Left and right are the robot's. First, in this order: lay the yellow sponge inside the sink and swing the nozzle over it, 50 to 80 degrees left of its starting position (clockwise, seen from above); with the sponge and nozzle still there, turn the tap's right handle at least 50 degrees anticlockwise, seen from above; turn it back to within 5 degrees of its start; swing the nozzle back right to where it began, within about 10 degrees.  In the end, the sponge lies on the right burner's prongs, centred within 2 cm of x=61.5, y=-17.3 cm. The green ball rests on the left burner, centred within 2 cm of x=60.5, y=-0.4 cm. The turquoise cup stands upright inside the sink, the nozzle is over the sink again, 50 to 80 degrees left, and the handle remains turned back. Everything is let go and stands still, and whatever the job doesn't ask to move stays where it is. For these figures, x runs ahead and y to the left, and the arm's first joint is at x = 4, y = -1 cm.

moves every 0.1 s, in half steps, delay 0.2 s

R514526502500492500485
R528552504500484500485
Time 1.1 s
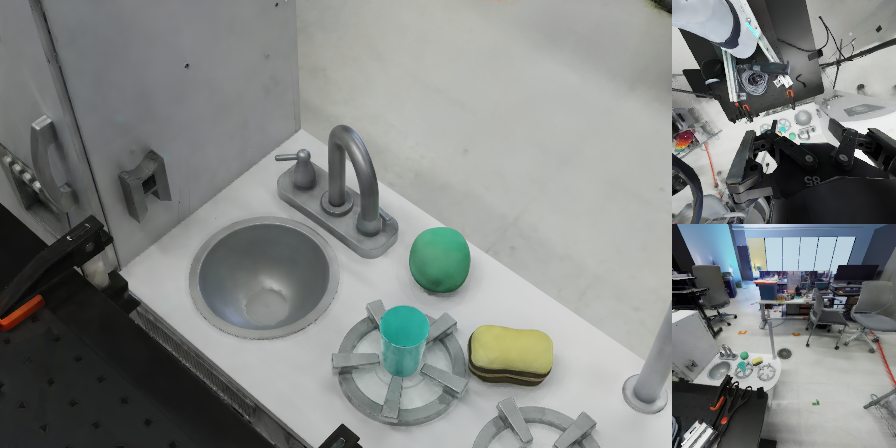C552 R440567360501600492450508586088e391483258

R553596508502468499488
R577630510502454499500
R594654510500442500500
R603666511500434503500
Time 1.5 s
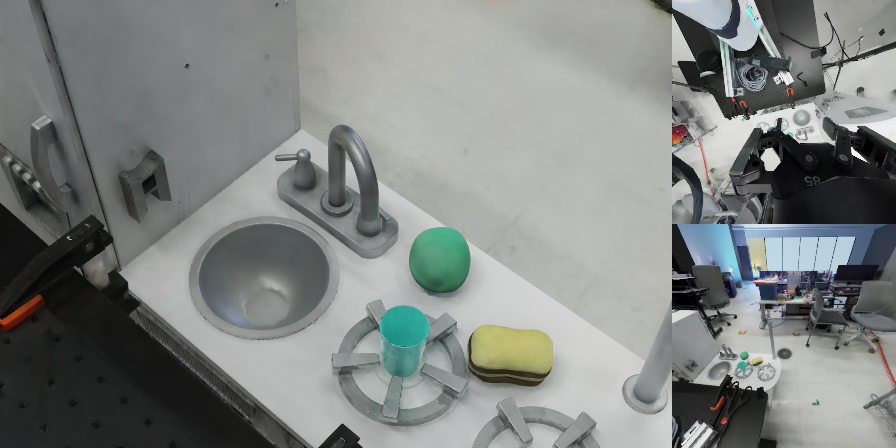C552 R445576362502600493441507580073e395481262

R608666515500426503500
R610666518500420503500
R613662521500416503500
R614662523501412504500
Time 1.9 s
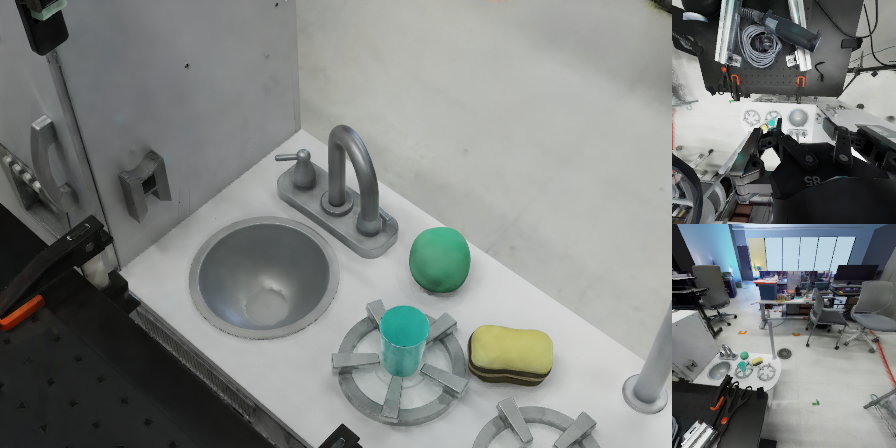C552 R460600363505600495417507555073e407476275

R618660525501408504500
R622658527501406504500
R628654532501404504500
R633654536501404504500
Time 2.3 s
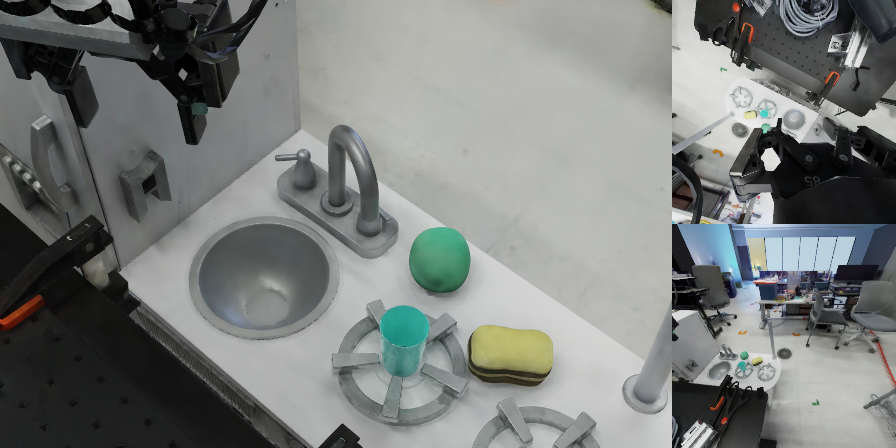C552 R475622364505600497401505514073e427477293

R639654539501404504500
R643654539501404504500
R643656541500404503500
R643658541501406502500
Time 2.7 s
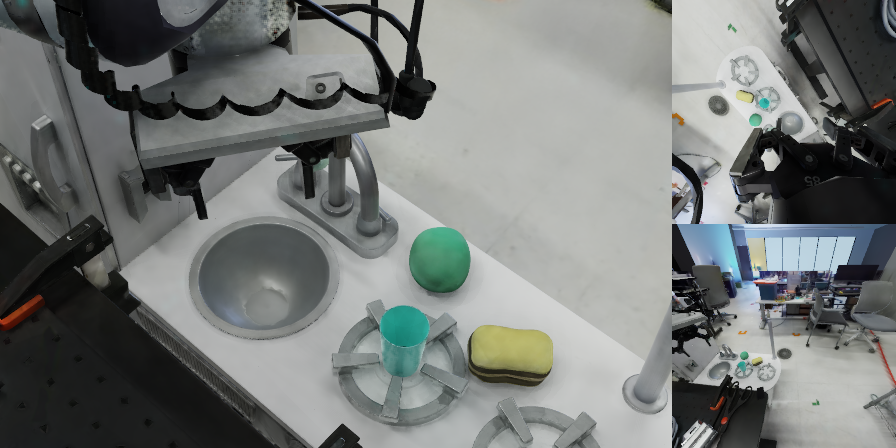C552 R493642366503600499406503467073e450488308

R643658546502408503500
R643658549502410503500
R642656551502414503500
R644654550501416502500
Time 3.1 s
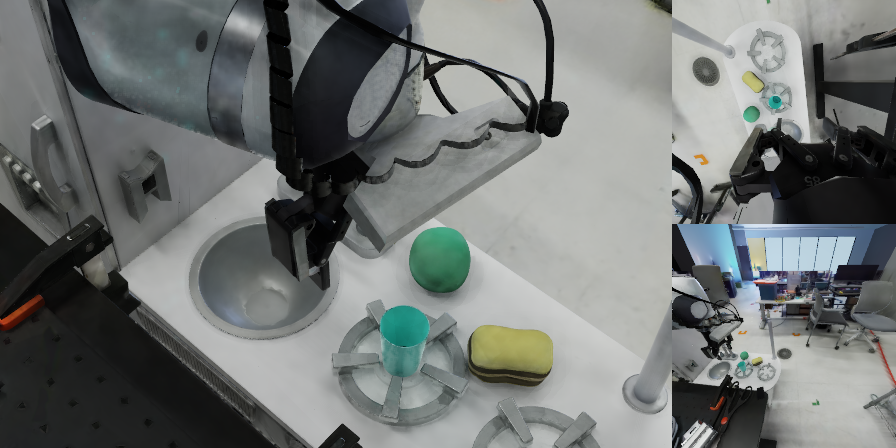C552 R511663369502600499430501428073e471506315

R639652547500424503500
R636648546500430503500
R618630542500442503500
R602614537500454500500
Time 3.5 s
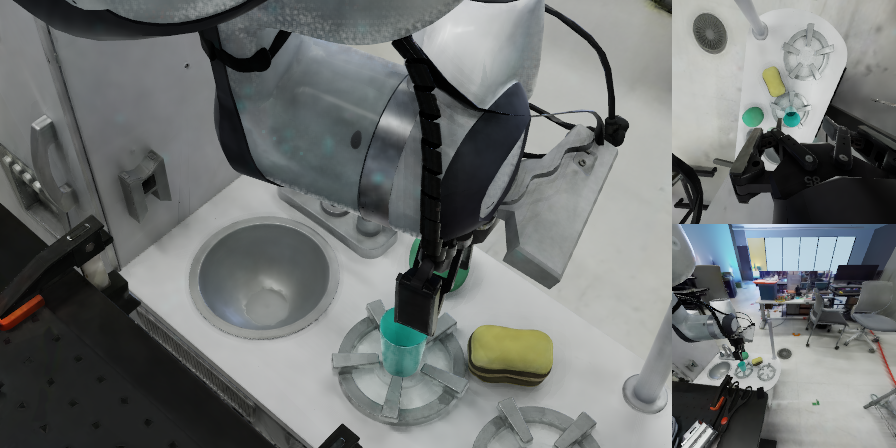C552 R530684373500600500463500407073e486528316

R579588529500466500500
R562568524499474498500
R546544518499482498500
R536528515499488498500
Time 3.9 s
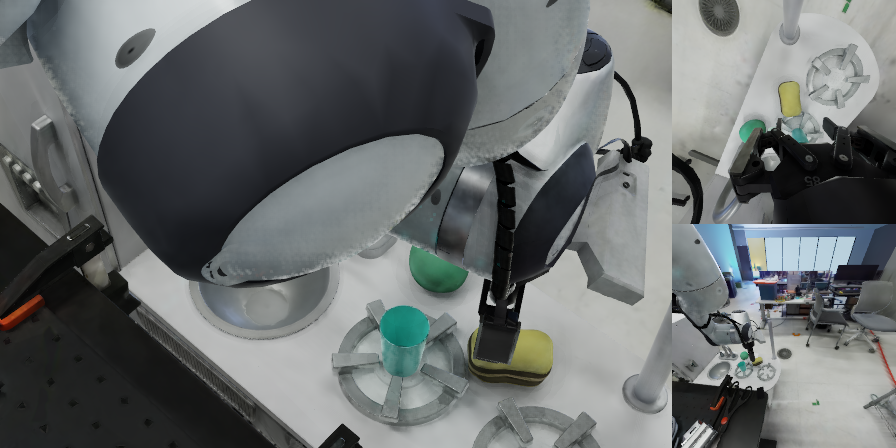C552 R541698377499600500482500402073e491547316

R527518510500490500500
R523514508498492501500
R518510504498494501500
R514506502
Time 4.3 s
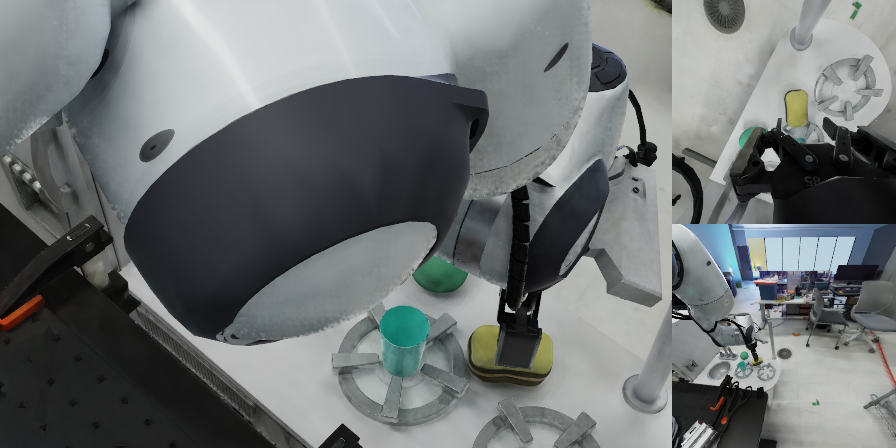C552 R544702378500600500486500401073e492553316

R508504501
R507502500
R506502501
R507500500
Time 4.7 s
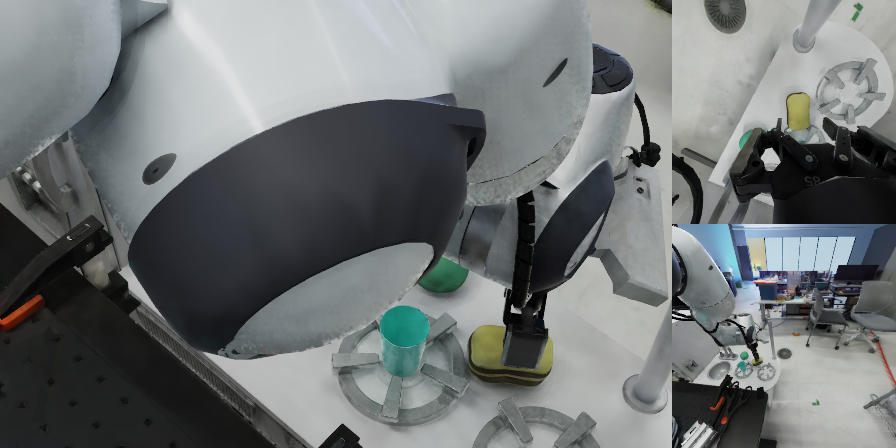C552 R545703379500600500486500401073e492555316

R506500501
R504502499
hold
hold
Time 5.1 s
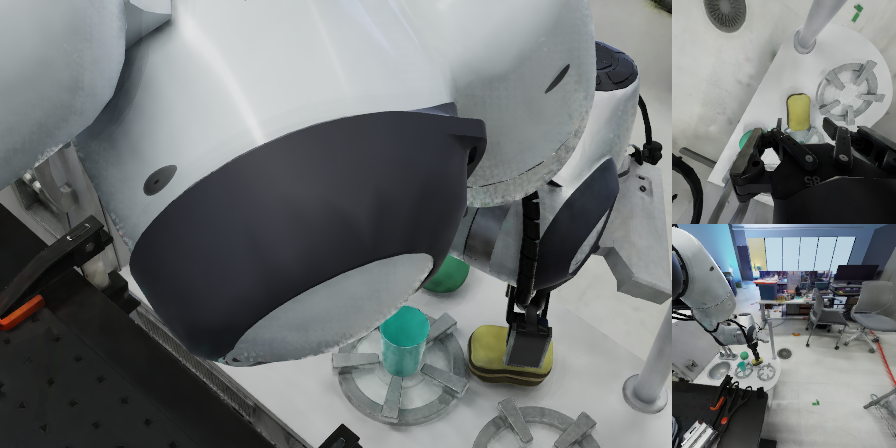C552 R546703379499600500487500401073e492556315

hold
hold
hold
hold
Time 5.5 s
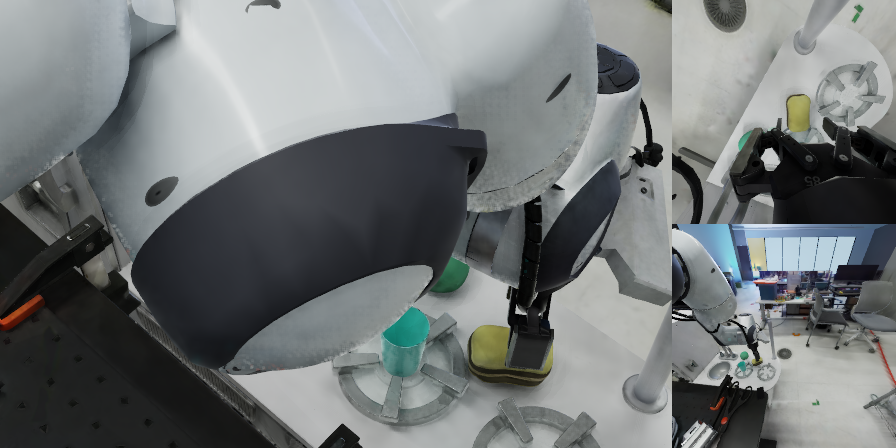C552 R546703379499600500488500401073e492557315

hold
R500518500
R500538500
R500554500
R501564502
R502558503
R506546505
R508530507
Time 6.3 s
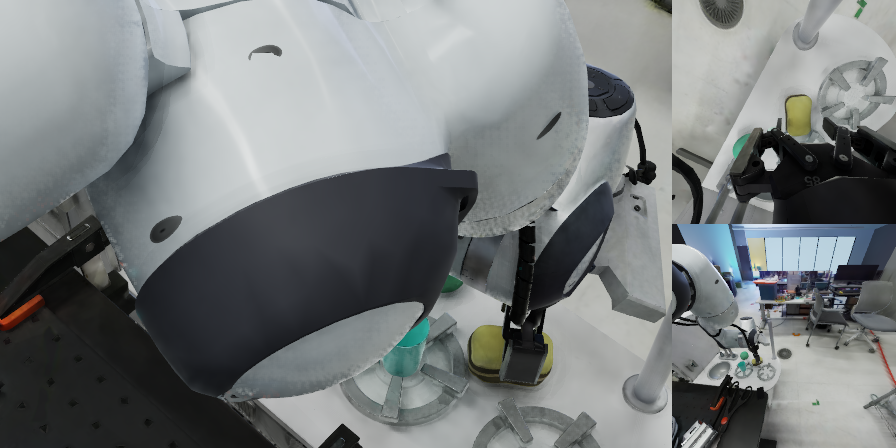C552 R545710378498600500487500401073e492562315

R510518507
R509510508
R506504505
R504502505
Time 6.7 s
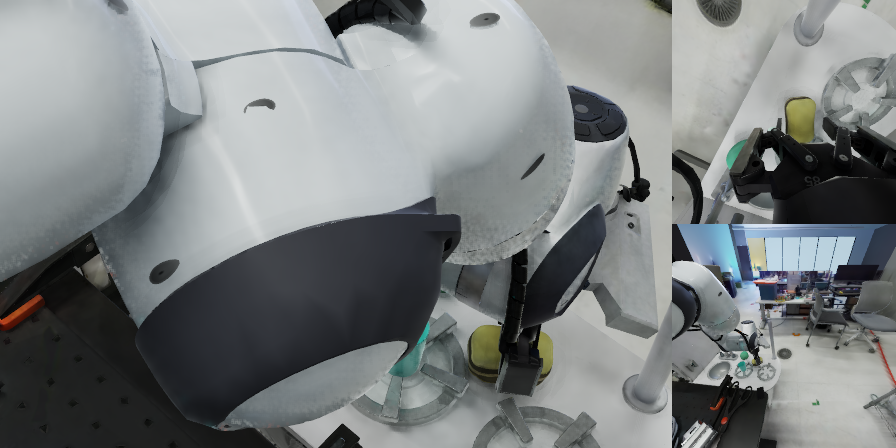C552 R545714378498600500487500401073e491567316

R502502503
hold
hold
hold
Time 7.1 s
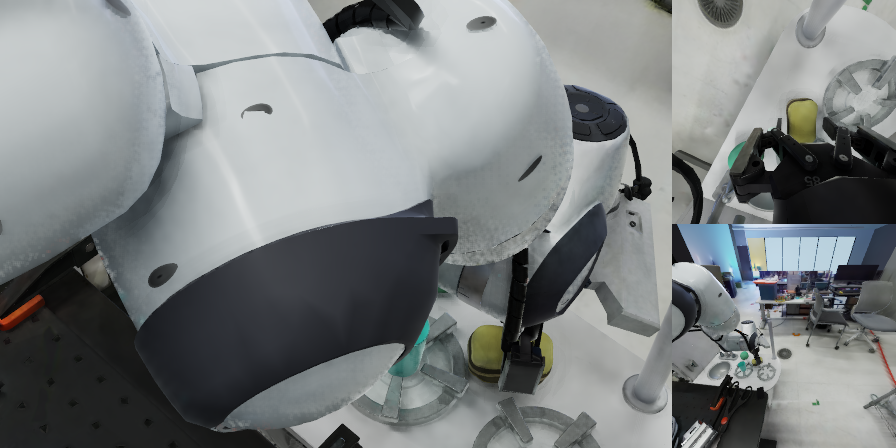C552 R546714379499600500487500401073e491567316

hold
hold
hold
hold
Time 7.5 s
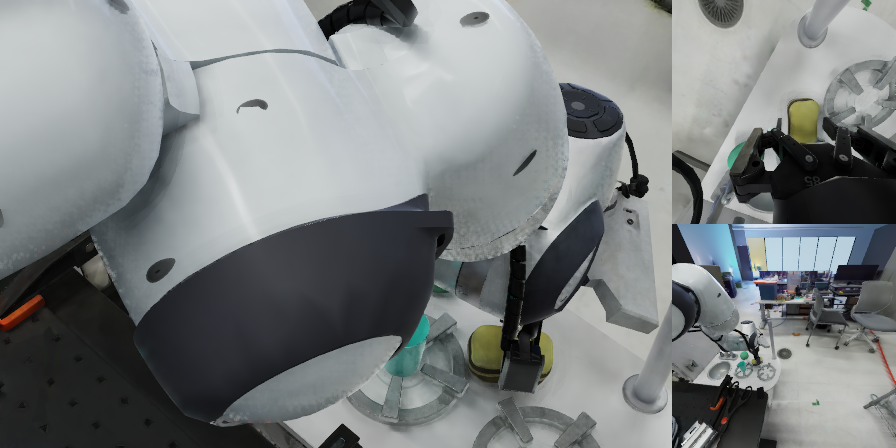C552 R546714379500600500488500401073e491568317

hold
hold
hold
R498500501500502500460
R498500501500502500460
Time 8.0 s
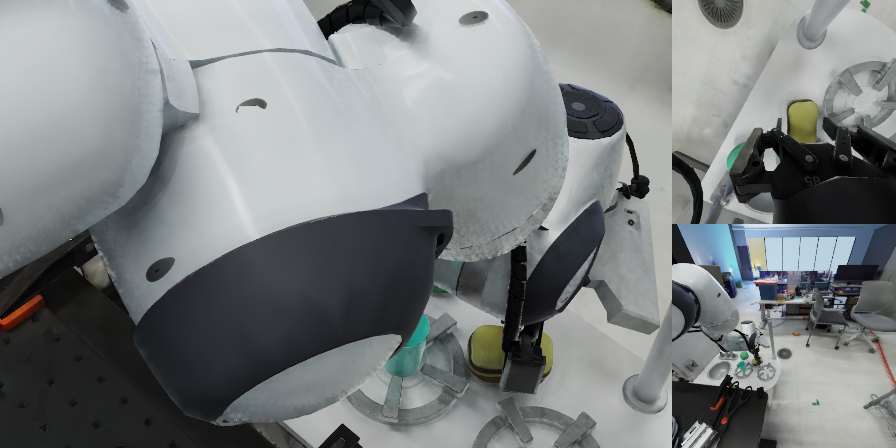C552 R546714379500600499488499401073e491568317

R498500501500502500460
R498500501500502500460
R498500501500502500460
R500500500500502500460
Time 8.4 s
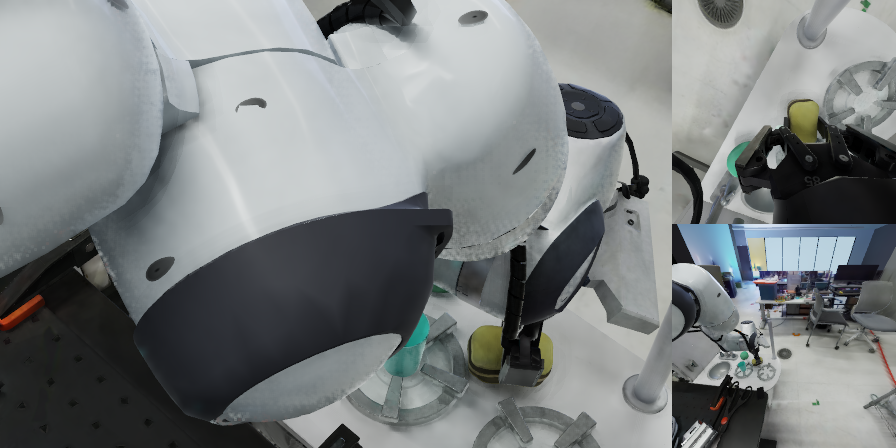C552 R546714379500600499488499401043e491568317

R500500500500502500460
R500498500500502500460
R500498500500502500460
hold
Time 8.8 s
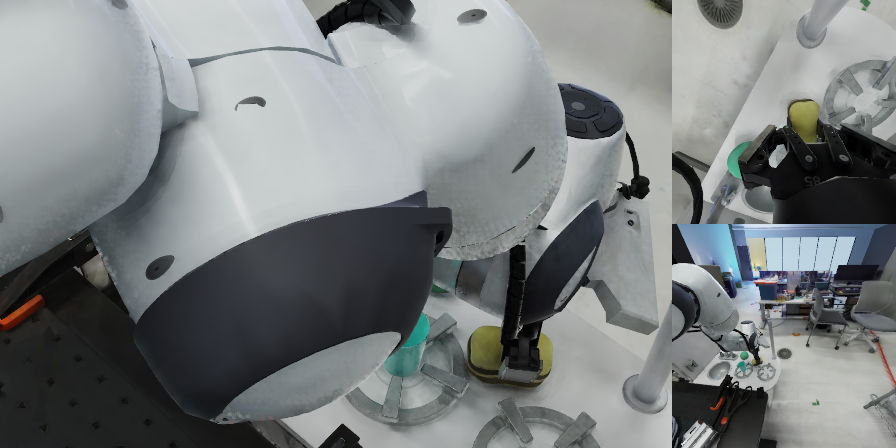C552 R546714379500600500487499401041e491568317

hold
hold
hold
hold
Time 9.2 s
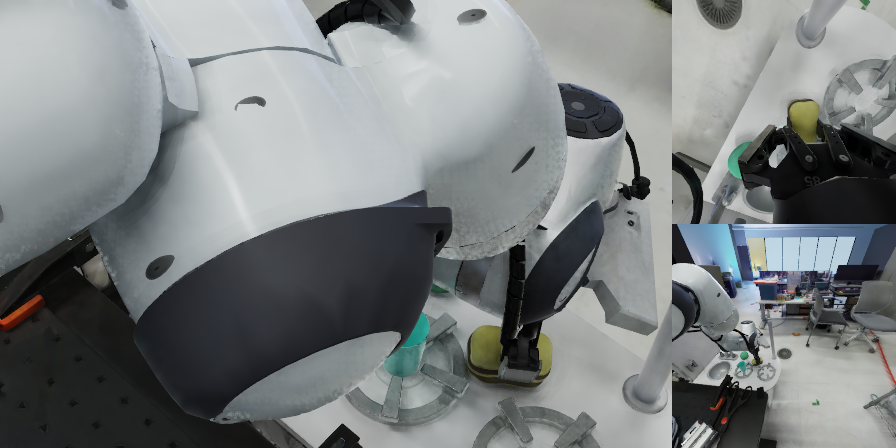C552 R546714379500600500487499401041e491567317

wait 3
R500480500
R500460500
R498442504500508500490
R489426506500514500490
R472406516498526501490
R456390525500534503490
R427380532500548503490
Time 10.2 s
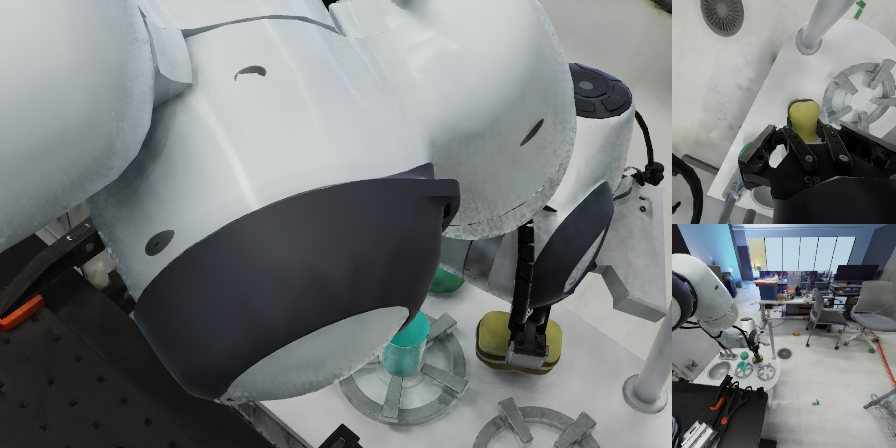C552 R547706382501600500478501403041e490559318

R402376533498558504490
R363390519497572502490
R335406505498580501490
R311442493497588500490
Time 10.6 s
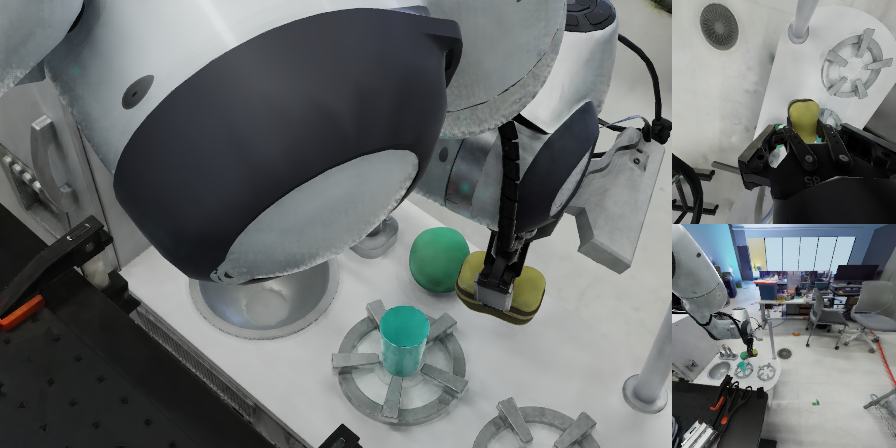C552 R538693390499600501453500412041e487547322

R296468487497594500490
R301502500500592500490
R311526520500588500490
R340552543502572499490
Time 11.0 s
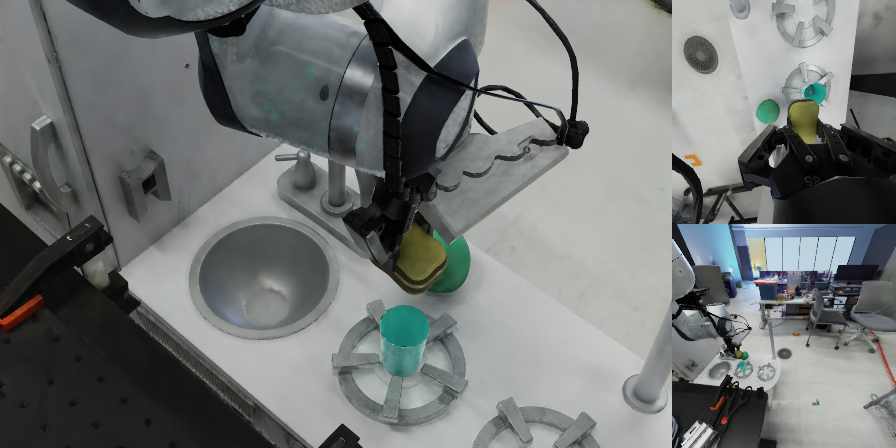C552 R511689392499600499418499442041e477534332

R365572560502558499490
R401596568503534498490
R428622568503518498490
R460640557503508498490
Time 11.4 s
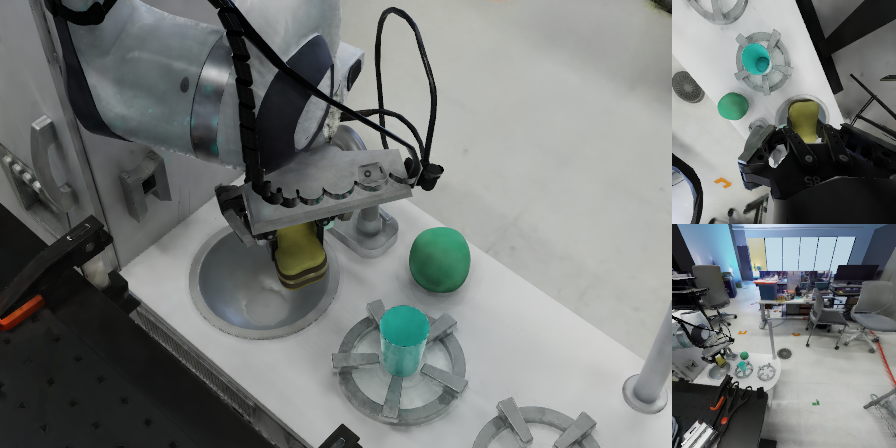C552 R488696400499600498404498472041e465537344

R483654547504504499490
R497642532
R505626524
R506596518
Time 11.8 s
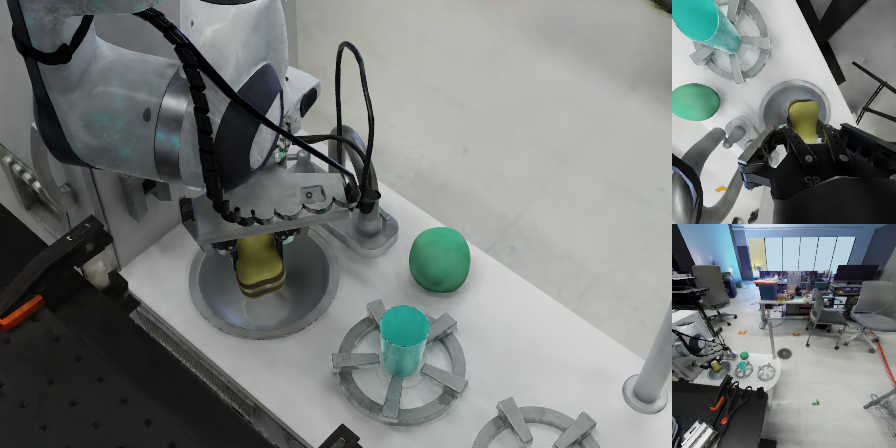C552 R481713405499600497403499476041e460551350

R504570519
R503546518
R501530514
R498520511
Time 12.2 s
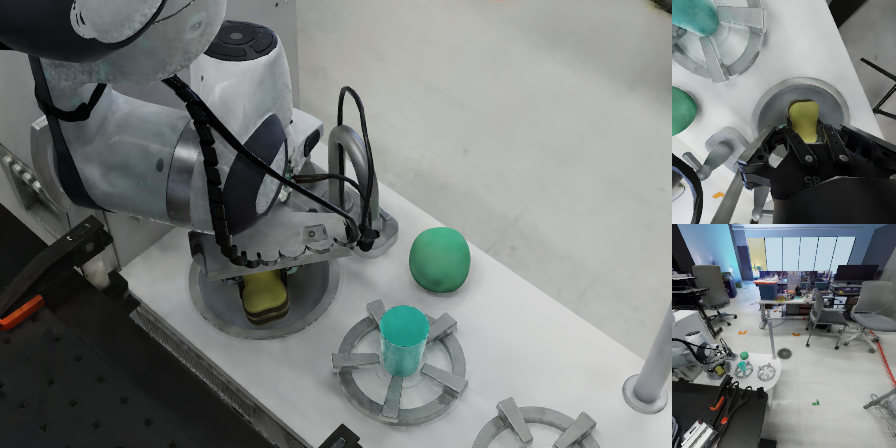C552 R482724406500600498403499476041e459563350

R496516508
R494514505
R492514503
R491514502
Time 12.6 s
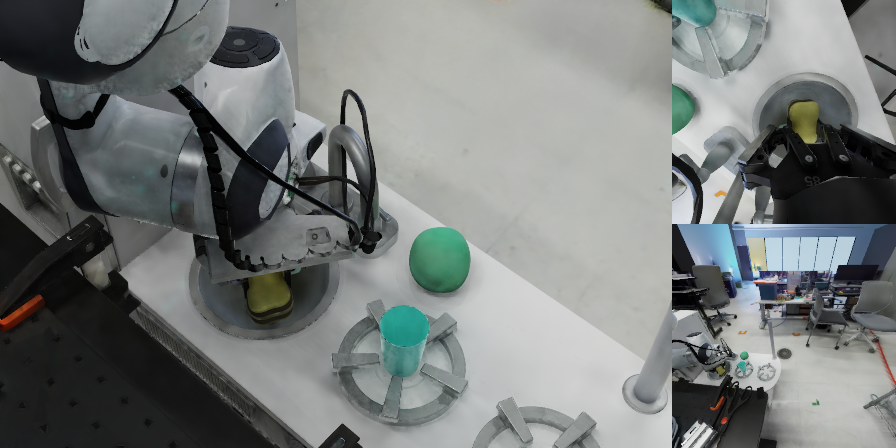C552 R483725407500600499403500476041e459566350

R493512500
R494508502
R495504504
hold
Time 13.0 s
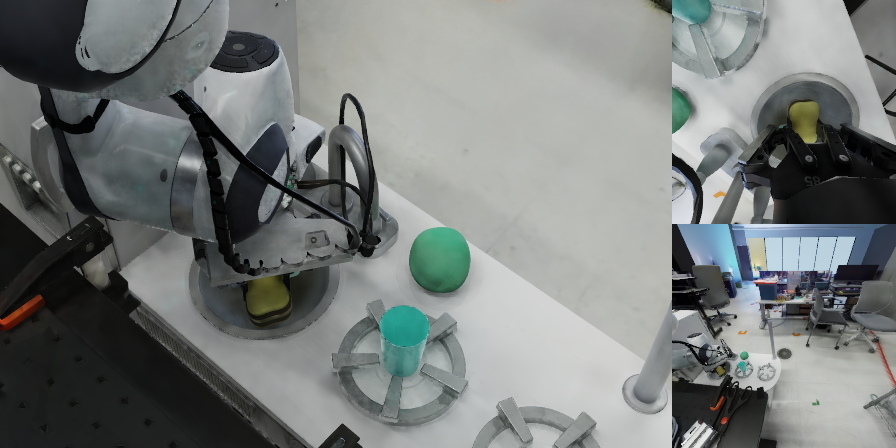C552 R482727407500600499403500476041e459567350

hold
hold
hold
hold
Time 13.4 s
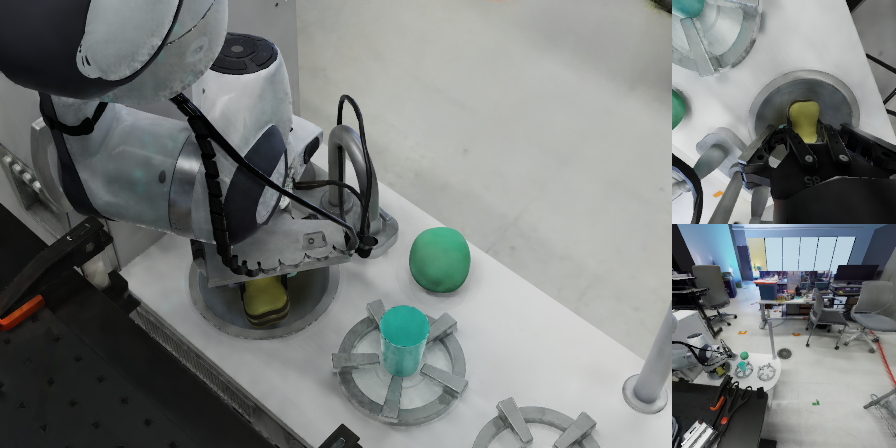C552 R482727408500600499403499476041e459567350

hold
hold
hold
hold
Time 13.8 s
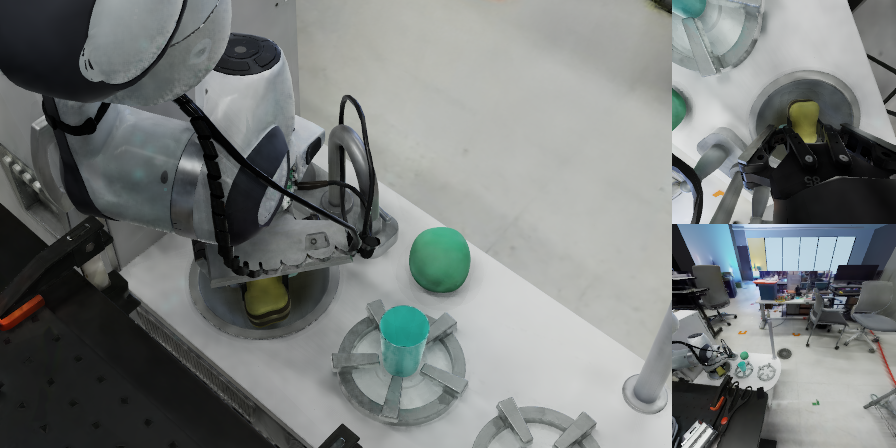C552 R482727408499600500403499476041e460567350

R499498498502498499528
R500498497502498499528
R500498497500500500527
R499500496500500500527
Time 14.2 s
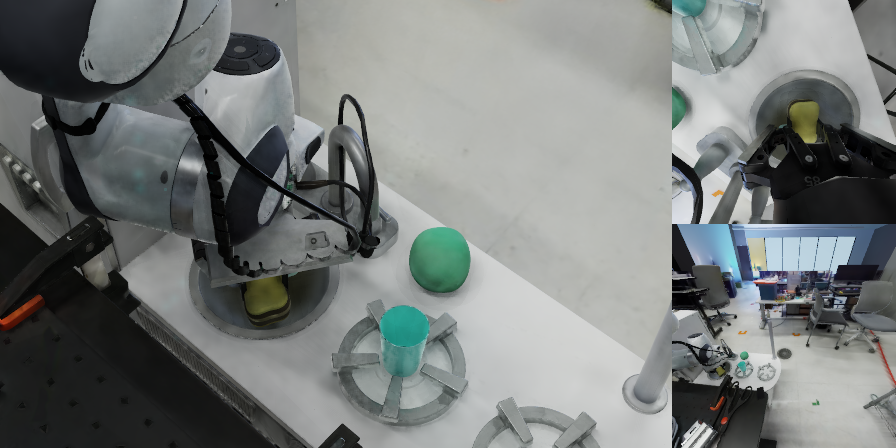C552 R482727408499600500403499475041e460567350

R499500496500500500518
R499500496500500500510
hold
hold
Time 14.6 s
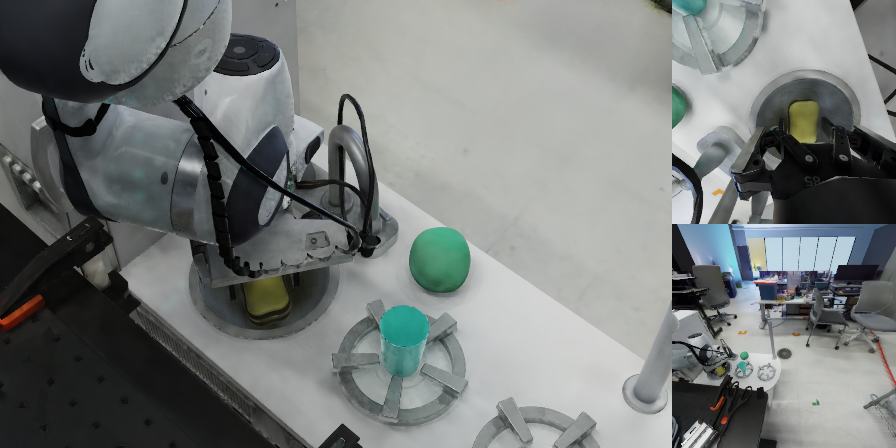C552 R482727408499600500403499475068e460567350

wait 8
R500480500
R500462500
R499442498
R499426496
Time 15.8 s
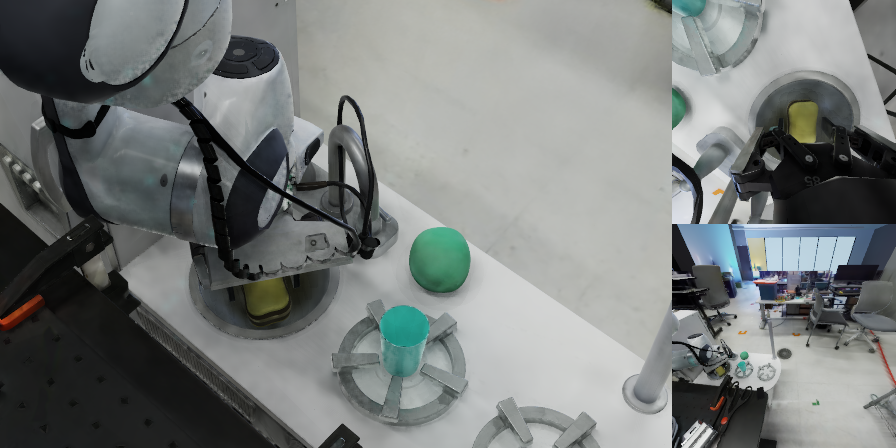C552 R482726408500600501403500475068e460566350

R494396489
R491372484
R490344480
R491324477495500504500
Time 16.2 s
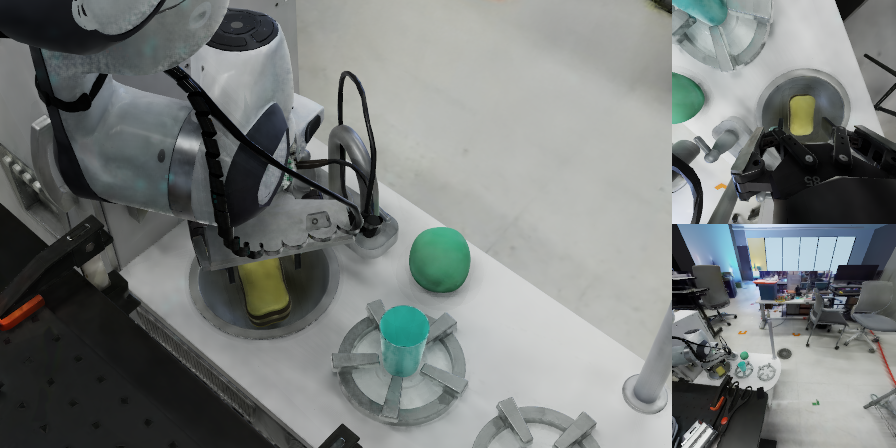C552 R483716409500600501403500474068e460556350

R500312480495496506500
R510306480491492512500
R540314490488486514500
R568326502489482516500
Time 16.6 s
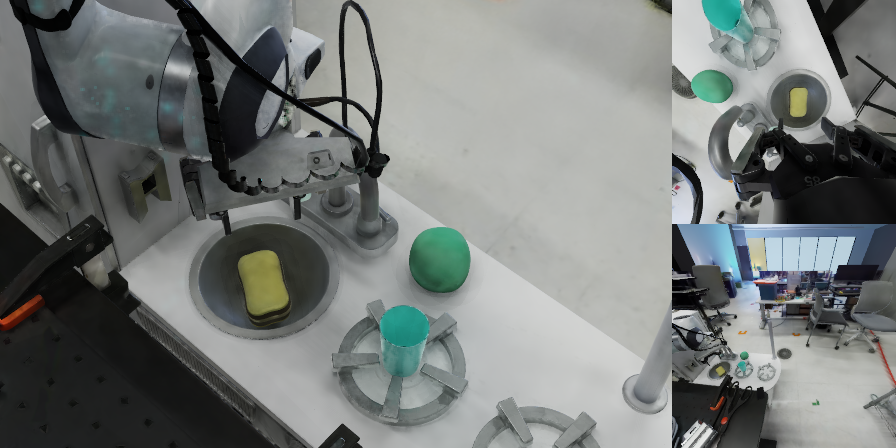C552 R484693410499600502404500472068e462537346

R603378521489482516500
R623430538490482517500
R608504545492484516500
R581564549495488516500
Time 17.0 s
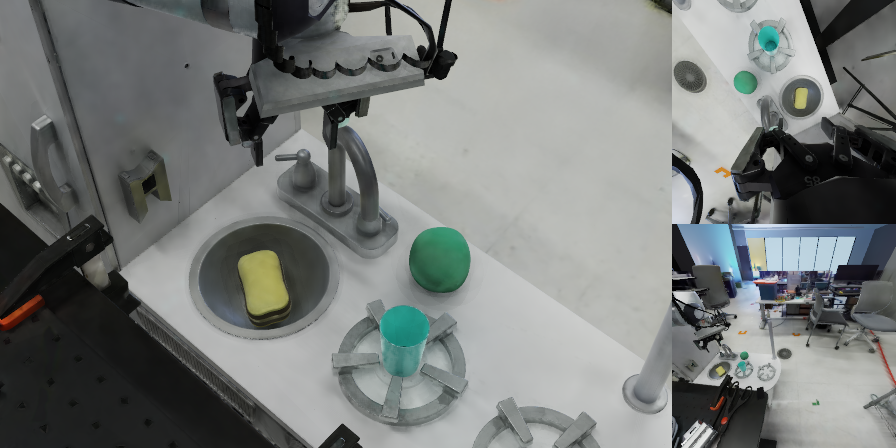C552 R497670411494600497407493464068e468525337

R539598546498494514500
R509608538498498511500
R497588532500500510500
R496562528499500508500
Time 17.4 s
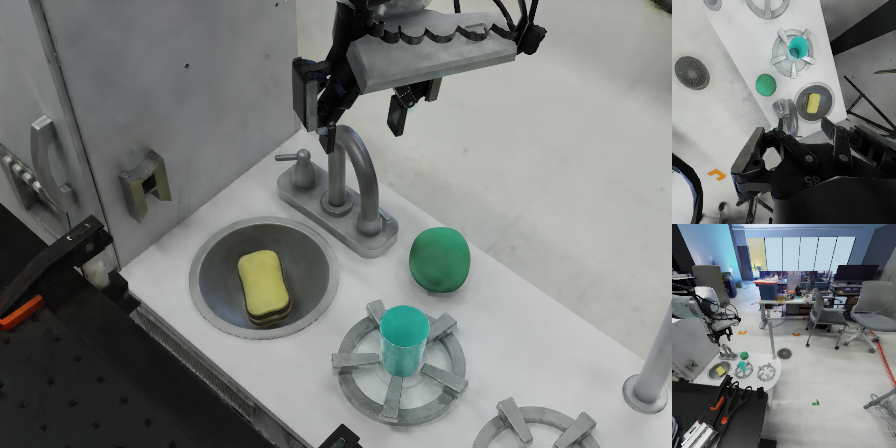C552 R508677414490599495409489459068e473534337

R500534527
R501518524
R500508520
R497506517
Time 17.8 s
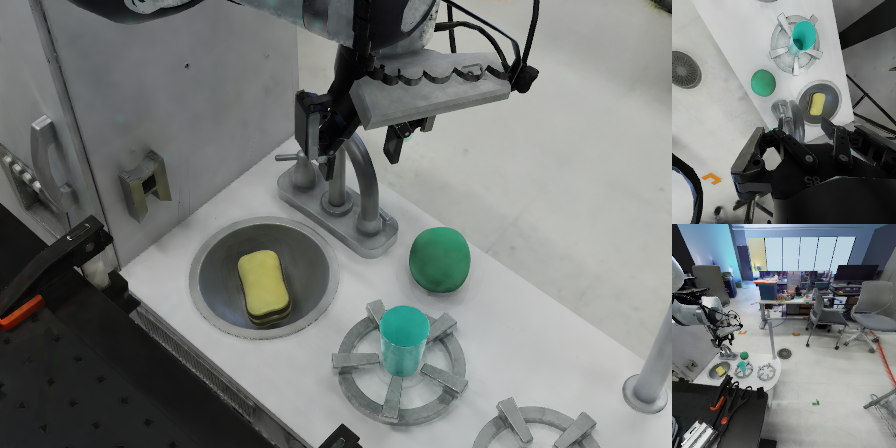C552 R508684415489599495410488459068e474542338

R493506515
R492506513
R495506514
R500504513
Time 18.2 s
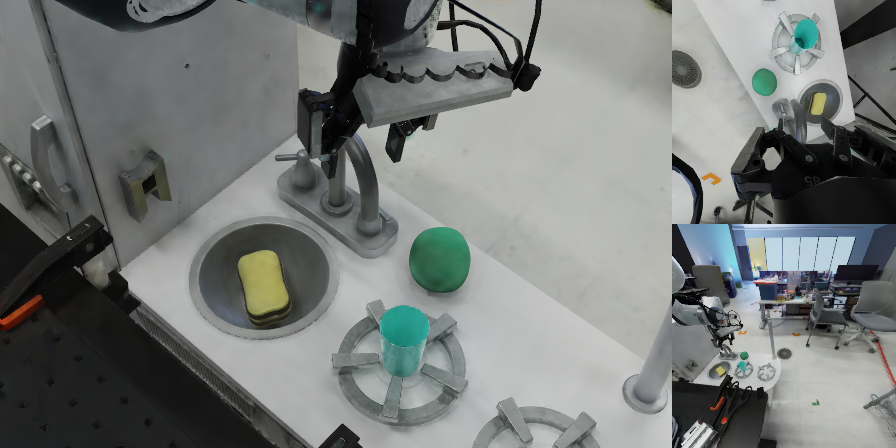C552 R508684416488599494410487459068e474543339

R502502509
R504500502
hold
R502498496
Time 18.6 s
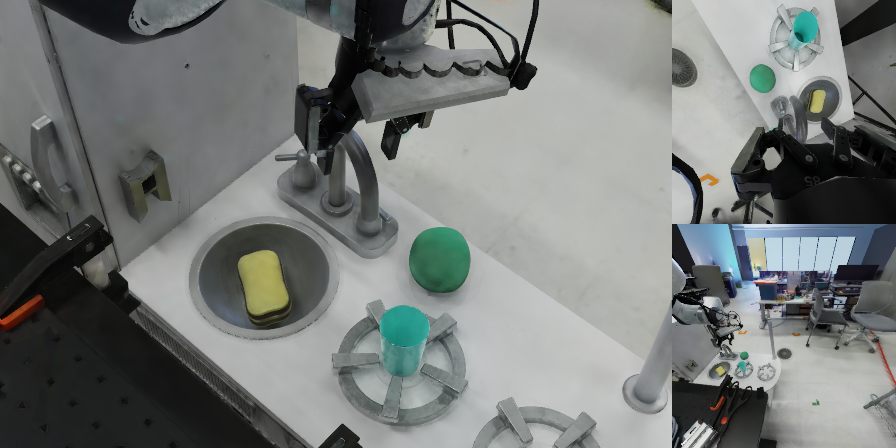C552 R507685418487599494410485459068e473545340

R502498496
R502498496
R502498496
R500498497
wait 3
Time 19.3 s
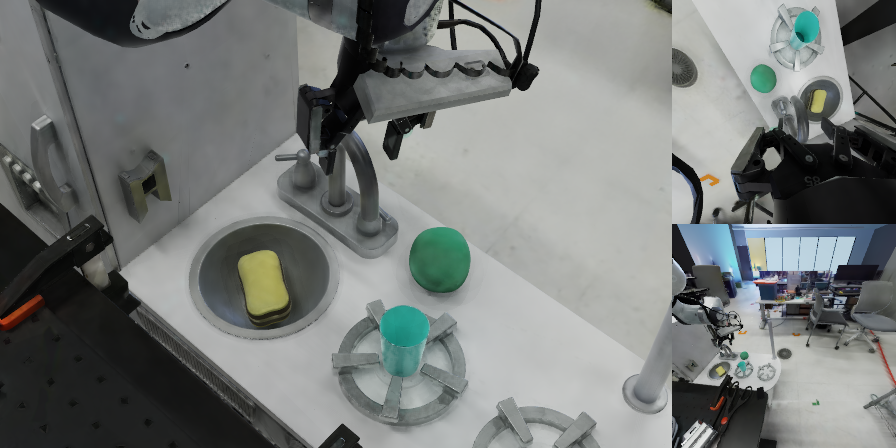C552 R508685418487599494410485459068e473545340

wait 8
R499498498500500500460
R499498498500500500460
R499498498500500500460
R499498498500500500460
R499498498500500500460
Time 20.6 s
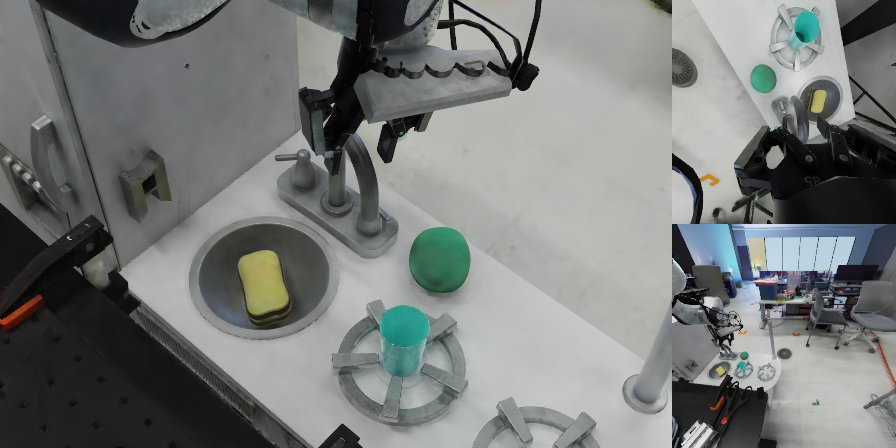C552 R508685418487599494410485459047e473545340

R499498498500500500463
R499498498500500500472
R499498498500500500480
R502498499500500500480
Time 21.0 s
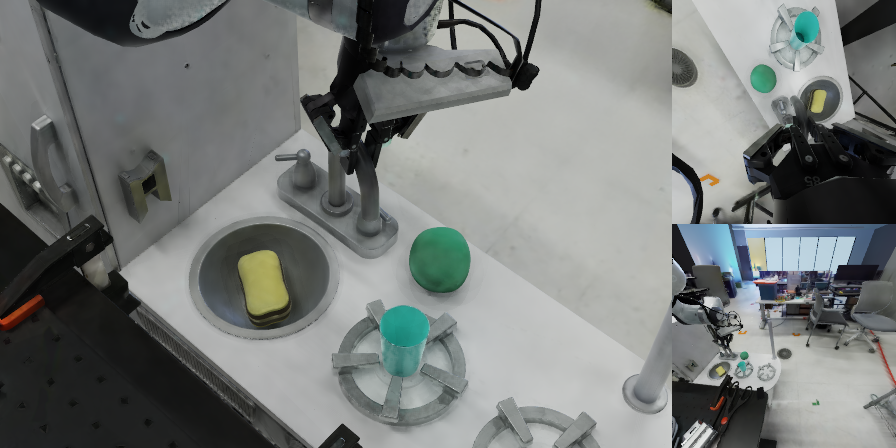C552 R507685417487599494410485459021e473545340

R502498499500500500480
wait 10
R495498496500518500490
R485498493500534500490
R477498492500558497490
R470498493500574497490
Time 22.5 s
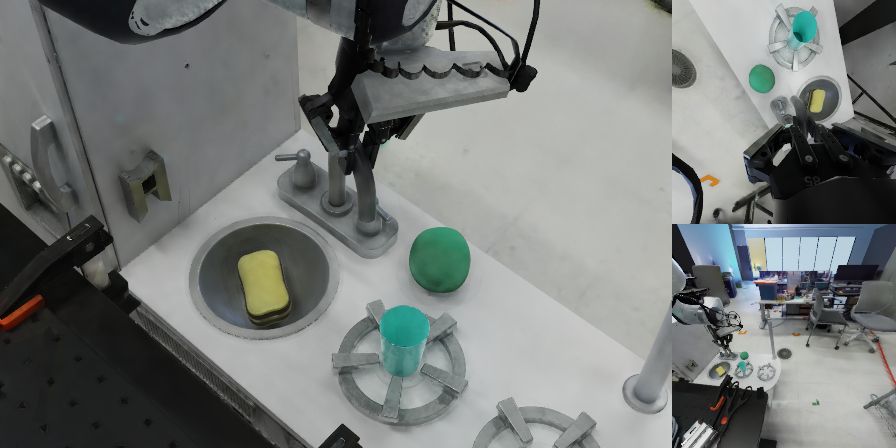C552 R506685417485599495408484464021e473544340

R465500496499582496490
R462500499499586496490
R462500503498588497490
R462500506498590497490
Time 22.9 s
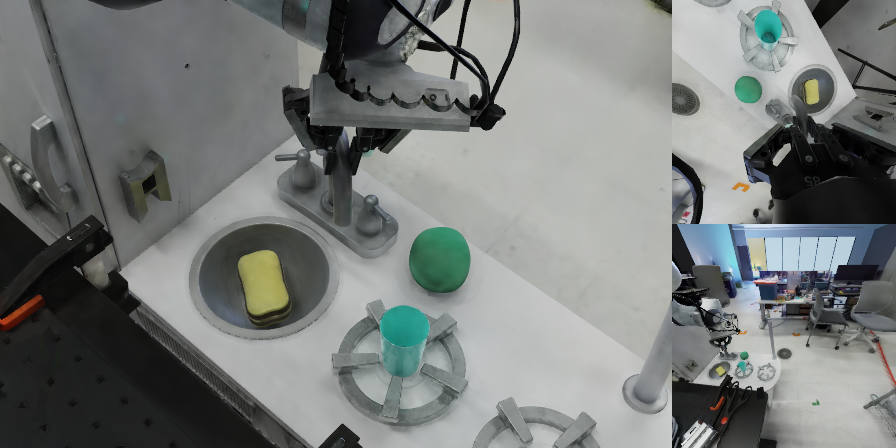C552 R502685417484599500401484499021e472540340

R466500511498586497490
R468500511496582495490
R476500511496568495490
R480500510498556497490
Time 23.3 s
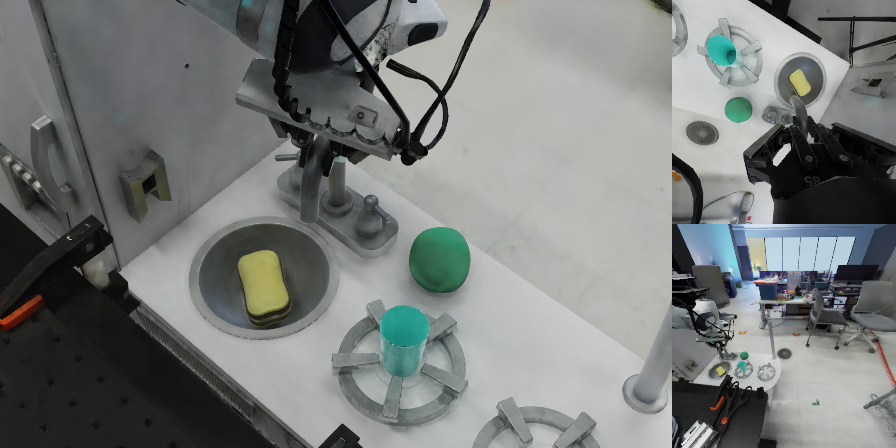C552 R496685418485599507410484540021e468537342

R488500507498540497490
R492500503498528497490
R496500501498520497490
R497500500498516497490
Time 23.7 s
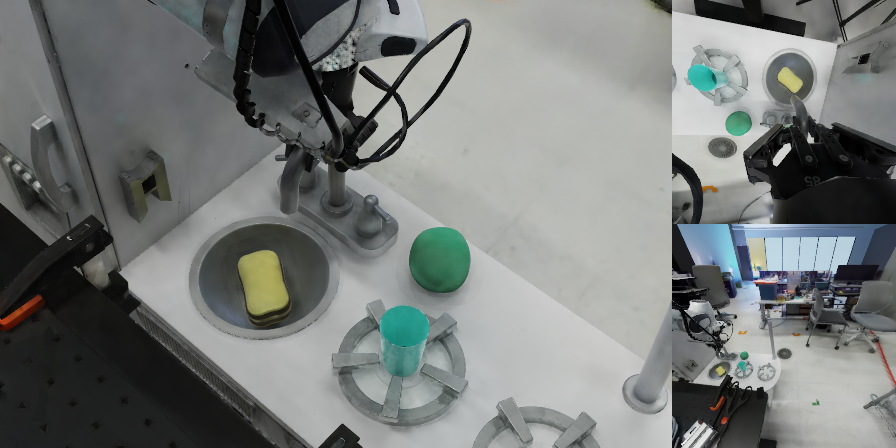C552 R494685420487599509420484559021e465536344

R498500497498512497490
R498500497498510497490
R499500496498508497490
R499500496499506498490
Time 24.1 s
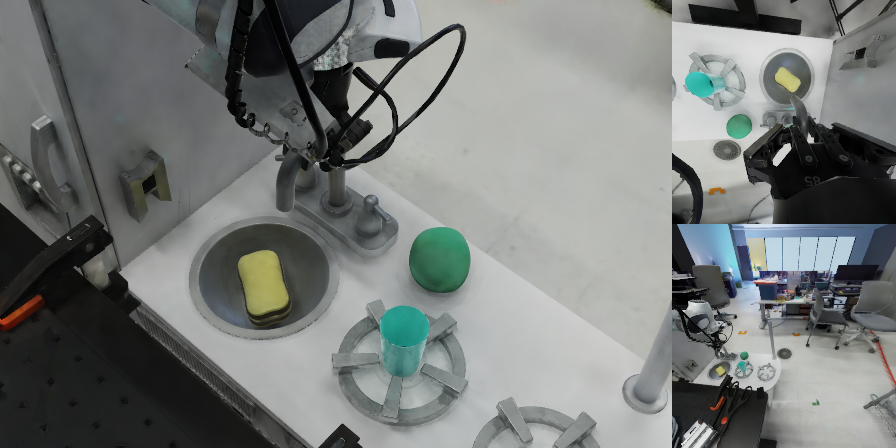C552 R493685420488599510423485562021e464536345

R499500496
R501500494
R501500494
R501500494
